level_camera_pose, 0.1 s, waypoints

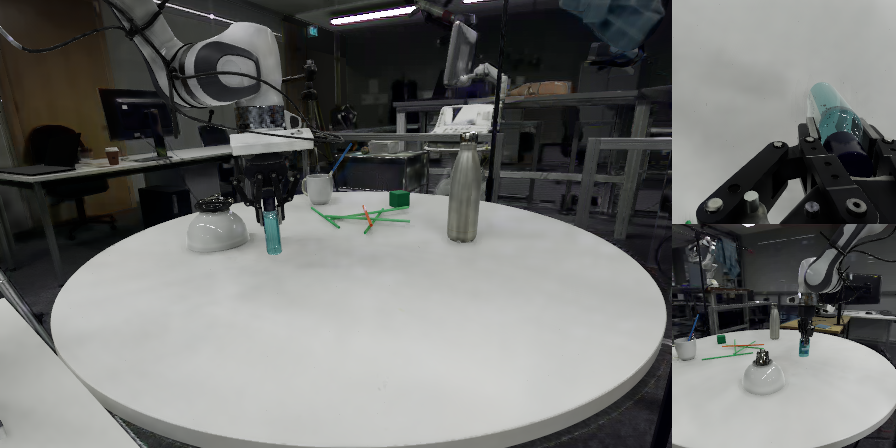R -136 196 715, 2 100 3, -97 3 -25, 31. Camera 300, -1 28 96, 100 3 0
R466549429502600503403503475031

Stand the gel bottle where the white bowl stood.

R479555432500600500402500478000
